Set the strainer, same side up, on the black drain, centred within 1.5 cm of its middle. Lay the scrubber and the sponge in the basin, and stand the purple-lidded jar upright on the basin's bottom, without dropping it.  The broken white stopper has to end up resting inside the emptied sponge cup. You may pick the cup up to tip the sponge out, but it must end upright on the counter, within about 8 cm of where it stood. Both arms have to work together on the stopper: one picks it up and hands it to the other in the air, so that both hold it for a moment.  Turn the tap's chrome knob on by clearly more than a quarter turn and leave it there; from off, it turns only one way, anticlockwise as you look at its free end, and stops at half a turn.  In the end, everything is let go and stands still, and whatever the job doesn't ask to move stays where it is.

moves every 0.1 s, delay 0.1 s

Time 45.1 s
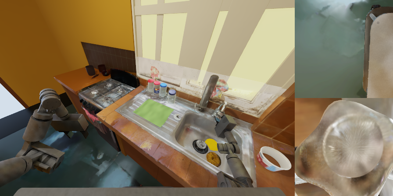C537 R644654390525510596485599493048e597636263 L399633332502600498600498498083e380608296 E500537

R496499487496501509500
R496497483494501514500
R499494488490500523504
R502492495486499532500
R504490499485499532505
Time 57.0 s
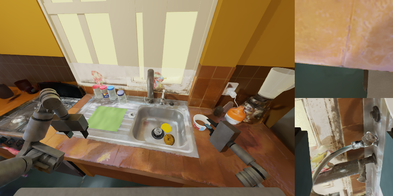C537 R597630355480514597484597483032e623635223 L401634334502600498600498496083e382609298 E500537

B502494479
B502494480
B501494480
B501493480
B501493480
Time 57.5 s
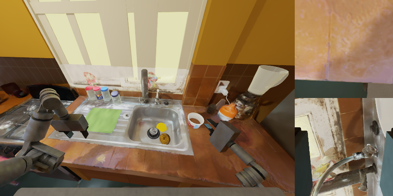C537 R600630356481514597484597483032e624634224 L404633337502600498600498495083e384608302 E500537

B501493480
B501494479
B501494479
B502494479
B502493480
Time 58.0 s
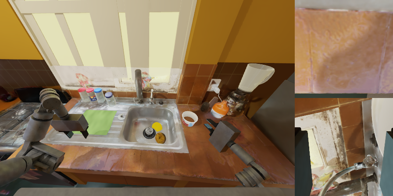C538 R599628353480514597484597483032e625632221 L403631332502600498600498496083e384606296 E500537

B502493480
B501493480
B501494480
B501494480
B501494480
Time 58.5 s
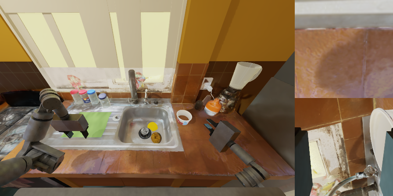C537 R600629356479514597485597483032e627633225 L404632333502600498600498497083e385607297 E500537

B501494480
B501494479
B502494479
B502493479
B502493479
